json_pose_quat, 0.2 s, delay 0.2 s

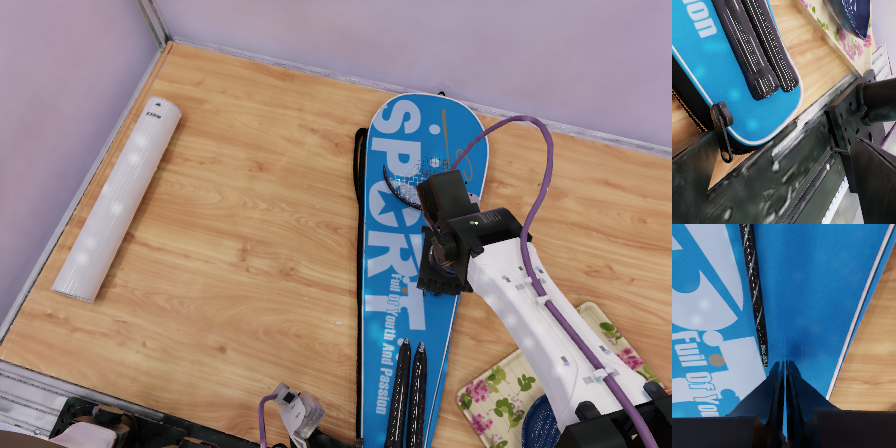R 355 -106 46, 19 -3 -98, 9 -100 5, 0. L 64 -59 55, 54 -80 -26, -36 -50 79, 87. Camera 145 6 745, 36 10 -93, 28 -96 0
{"right": {"position": [0.355, -0.106, 0.046], "rotation": [0.018, 0.994, 0.045, 0.096], "gripper": 0.000}, "left": {"position": [0.064, -0.059, 0.055], "rotation": [0.502, 0.794, -0.007, 0.342], "gripper": 0.087}}

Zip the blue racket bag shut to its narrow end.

{"right": {"position": [0.351, -0.099, 0.035], "rotation": [0.000, 0.996, 0.049, 0.079]}, "left": {"position": [0.062, -0.056, 0.059], "rotation": [0.487, 0.793, 0.025, 0.365]}}
